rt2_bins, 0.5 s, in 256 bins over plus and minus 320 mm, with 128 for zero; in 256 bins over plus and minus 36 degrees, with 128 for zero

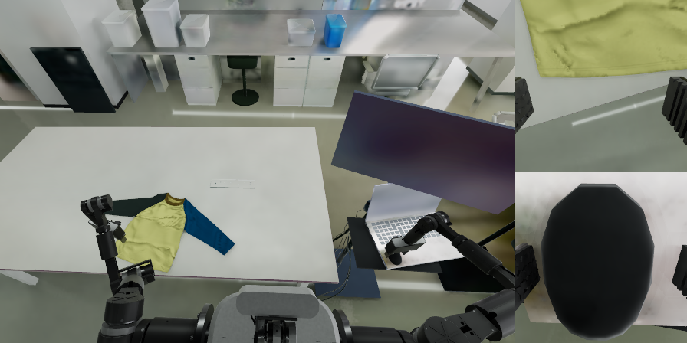R 422 -598 163, 0 0 -100, 20 -98 0, 80. L 442 756 191, 0 0 -100, -34 -94 0, 79. Camera -71 23 1336, 64 4 -77, 4 -100 -1

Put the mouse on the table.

0 129 128 128 128 125 127 64 128 128 128 128 128 128 0
